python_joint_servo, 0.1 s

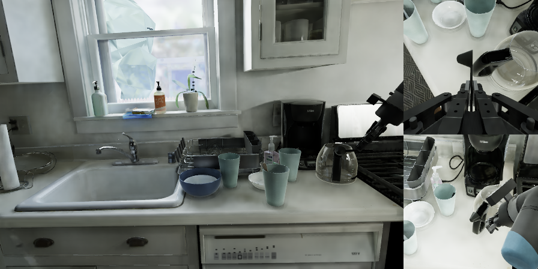R joints -234 -91 120 -127 -59 -74, 483 -221 189, 48 22 -85, 38 -93 -2, 3. Camera 61 629 426, 86 -47 -22, -49 -87 -5
arm.servo_j([-4.087, -1.583, 2.097, -2.212, -1.024, -1.292])
arm.gripper.move(0.003)

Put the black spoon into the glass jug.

arm.servo_j([-3.979, -1.557, 1.942, -2.231, -1.246, -0.849])
arm.gripper.move(0.000)
